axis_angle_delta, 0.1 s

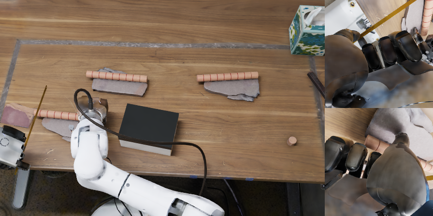R 480 213 30, 2 20 -98, -99 15 1, 57, tips -26 -133 242, -24 -201 243, -3 -143 149, 20 -139 146, 38 -145 136. L 295 365 86, -10 0 -100, 14 -99 -1, 0, tips -15 155 232, -17 162 232, -4 148 149, 15 150 144, 34 154 132. Camera -6 -53 1114, 44 2 -90, 5 -100 0

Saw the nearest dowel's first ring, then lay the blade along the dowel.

right position: 0.3 0.1 0.4; rotation: 0.07 -1.00 -0.04 1.0; gripper: 6.0
left position: 0.0 0.0 0.0; rotation: -0.52 0.04 0.85 0.1; thumb: 0.0 0.0 0.0; index: 0.0 0.0 0.0; middle: 0.0 0.0 0.0
